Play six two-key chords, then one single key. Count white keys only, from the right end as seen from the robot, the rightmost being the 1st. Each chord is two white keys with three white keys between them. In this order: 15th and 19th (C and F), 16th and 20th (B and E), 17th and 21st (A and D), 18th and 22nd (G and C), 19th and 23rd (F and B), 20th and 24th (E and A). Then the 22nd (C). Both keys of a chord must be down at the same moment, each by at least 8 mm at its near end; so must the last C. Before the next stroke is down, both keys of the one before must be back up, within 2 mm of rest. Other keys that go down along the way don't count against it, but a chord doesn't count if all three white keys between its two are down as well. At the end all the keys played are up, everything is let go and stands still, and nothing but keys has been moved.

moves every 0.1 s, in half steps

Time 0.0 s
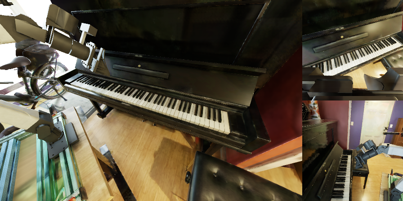C545 R438556362553568550568500427073

R522514497505496497500
R544528494510492492500
R566544491514488489500
R572556492514484489500
R574552502515480486500
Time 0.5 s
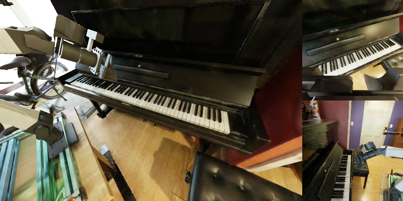C545 R447560359556563554568502427073

R578552509517476484500
R576554512519474483500
R576554510519474483500
R575550508518474482500
R575550508520474481500
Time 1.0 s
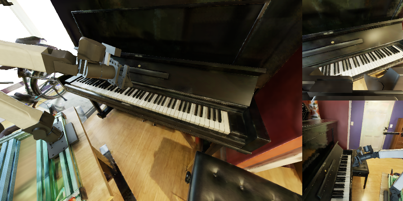C545 R465570357556550566575504434073

R573550506520476481500
R571552505520476481500
R569552505518476482500
R568552503518476482500
R566554502518476482500
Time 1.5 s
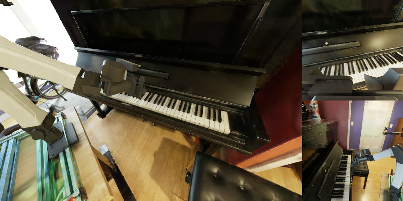C545 R480582356553537576581505441073

R568548501520478479500
R572540502521478477500
R572536502521478475500
R568540501521478475500
R562546501521480477500
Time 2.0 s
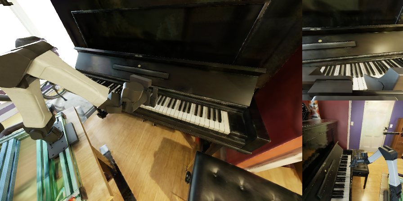C545 R495593355548522585587502450073

R549554501520482481500
R539554500517484486500
R529548500514486489500
R516532500510488492500
R510528500509492494500
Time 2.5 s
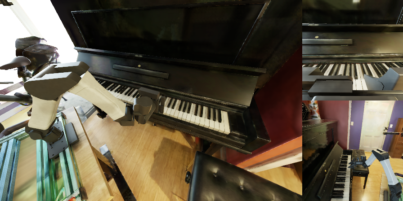C545 R503602354544511589590499456073

R504532501505494497500
R502540500504494499500
R500544498
R497544497501496506500
R497538495501498506500
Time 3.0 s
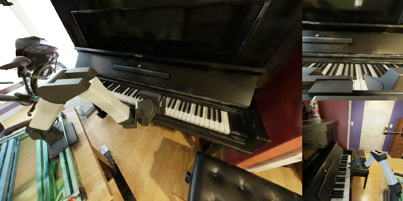C545 R505605355542508590591497458073

R495536495
R495540495
R495544495501498506500
R493542495502498508500
R491536496502498508500
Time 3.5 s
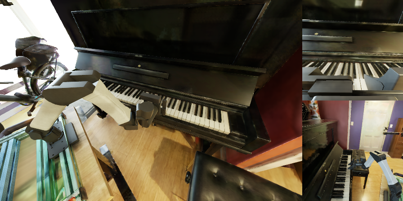C545 R505608355542507590591497458073

R493528495501498506500
R493524495
R492526494499498506500
R492528494500498508500
R493526495500500508500
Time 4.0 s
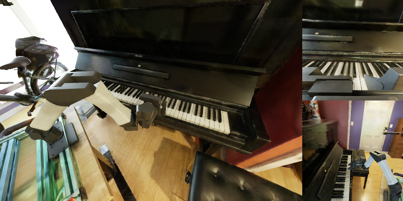C545 R505609354542507591591497458073

R493522497499500506500
R494512501
R496504501
R496502501
R496502501
R496502501
R496502501
R496502501
hold
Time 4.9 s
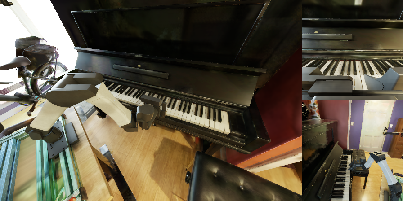C545 R505611354542508591591499458073

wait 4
R502496502
R502496500
R494510508500498502500
R487522515501496504500
R480546513500496508500
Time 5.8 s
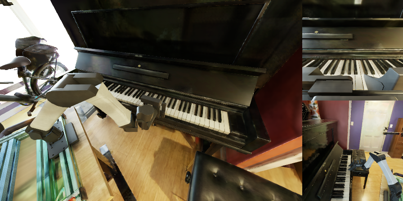C545 R504612354542509591591500458073

R475568510499498513500
R471582507500498516500
R473580506500498516500
R490516508501498504500
R504464509501498496500
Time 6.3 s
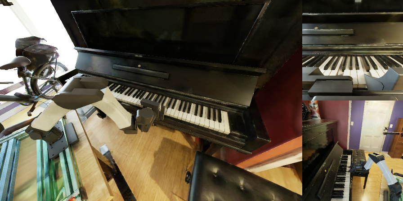C545 R503617354541509591591501459073

R507440511502498491500
R509416512501498485500
R490432519501498487500
R472462523501500494500
R467508520500500502500
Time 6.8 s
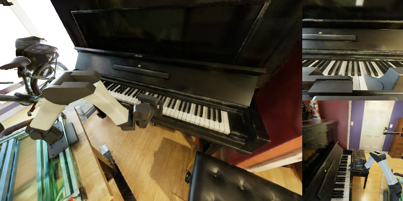C545 R500611356540508591592500460073

R474538514499500506500
R487546505500502508500
R490562500498504511500
R485574499499504515500
R483574498499504515500
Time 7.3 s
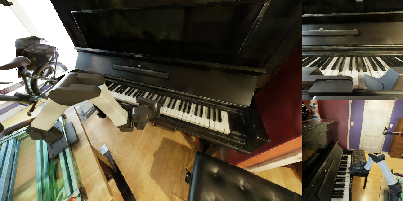C545 R497617357539510591592502460073

R496516501501502504500
R511462504501502496500
R513438505502502491500
R516414509503502485500
R497434515501502487500
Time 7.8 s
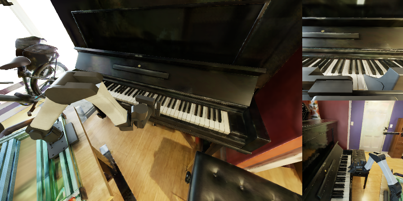C545 R497611358539507592592498461073

R476466520501504496500
R467514518501502504500
R474540514500502508500
R487548505500504508500
R487564499498504511500
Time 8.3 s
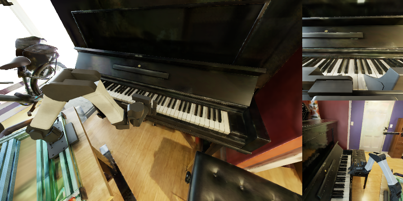C545 R492614360538509592592502461073

R483572498497504515500
R481572498498504517500
R496516501499502504500
R511462504501502494500
R514438507502502489500
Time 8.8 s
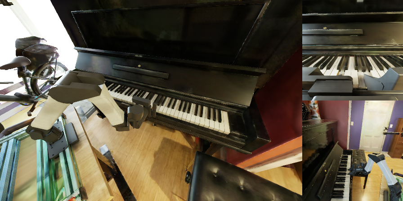C545 R491616360539509591592501460073

R514414509503502485500
R495436515503502487500
R474468520503502493500
R467514518501502504500
R474540512500502510500
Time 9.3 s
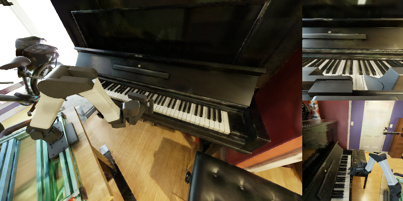C545 R487612362538509592592500462073

R489546505498504509500
R489562498499504513500
R485570497497504515500
R481572498497504515500
R498514500499504504500
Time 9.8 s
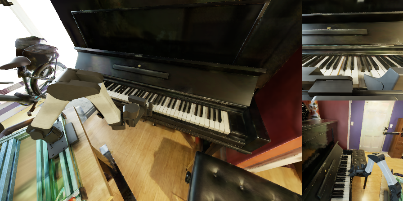C545 R486617362539510592592501461073

R513462505501502496500
R514432509502502489500
R517406511504502483500
R505434511503504487500
R494474510503504493500
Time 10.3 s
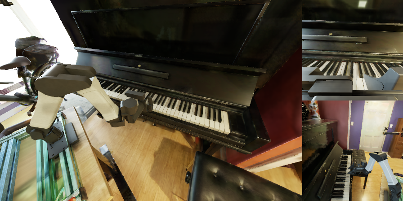C545 R487608363539506592592497461073

R485506507500504502500
R487510507
R495508505500504500500
R497506507
R497508507502504500500
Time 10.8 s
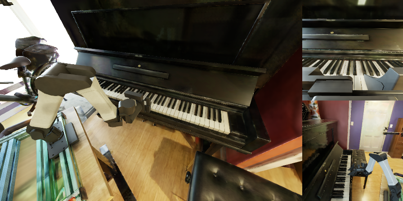C545 R483610364539508592592499461073

R495512505
R493514506500504502500
R495514503
R499510504
R503506503
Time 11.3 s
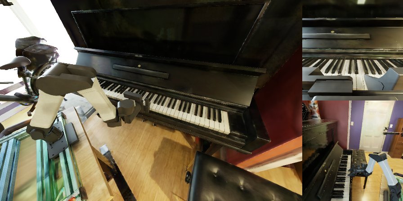C545 R482612364540509591592500460073

R505506503
R503504503
R503504503
R503504503
R502502502
hold
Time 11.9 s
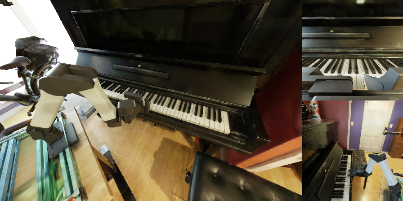C545 R482613364541509591591501459073

R504498499
R502498502
hold
hold
R502504500
R500510500500500502500
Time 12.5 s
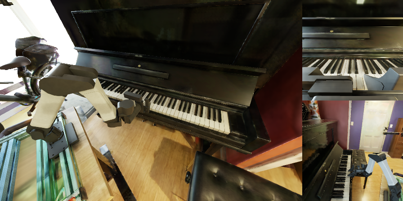C545 R482613364541509591591500459073

R493532497498500509500
R487550497497500513500
R485560495497500515500
R480566494496500517500
R496506499499500504500
